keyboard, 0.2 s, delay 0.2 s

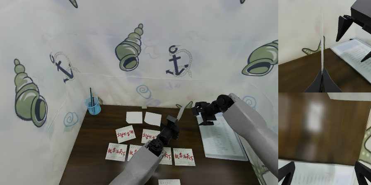R 350 714 432, -31 94 16, -12 -21 97, 90. L 207 684 386, 62 17 77, 78 -12 -61, 1. Base. Camera 808, 0 75 66, 100 0 0

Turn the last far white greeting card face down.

R> x1 L> a1 f3 w4 k7 q4 l9 x1
